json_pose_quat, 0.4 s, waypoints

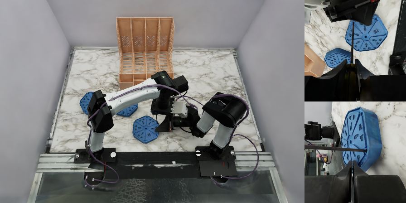R 127 -12 43, 13 94 -31, 31 -33 -89, 0. L 167 2 170, -1 -8 -100, -97 25 -1, 17. Camera -217 57 967, 48 -4 -88, -3 -100 3
{"right": {"position": [0.127, -0.012, 0.043], "rotation": [0.570, -0.804, -0.089, -0.142], "gripper": 0.000}, "left": {"position": [0.167, 0.002, 0.170], "rotation": [0.031, 0.614, -0.788, 0.028], "gripper": 0.017}}

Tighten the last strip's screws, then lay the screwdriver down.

{"right": {"position": [0.125, -0.013, 0.035], "rotation": [0.558, -0.815, -0.082, -0.135]}, "left": {"position": [0.164, 0.010, 0.174], "rotation": [0.012, 0.296, -0.955, 0.033], "gripper": 0.000}}
